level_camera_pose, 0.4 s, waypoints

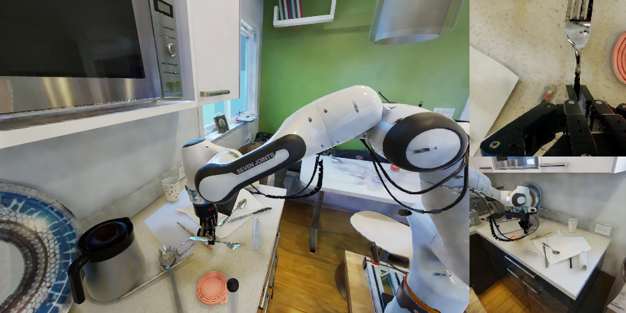R -79 493 492, 10 99 -2, -22 0 -97, 9. Camera 567, 0 36 93, 100 0 0
R480623373510599498478500403009

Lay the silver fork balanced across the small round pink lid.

R482625355510599497473500404000
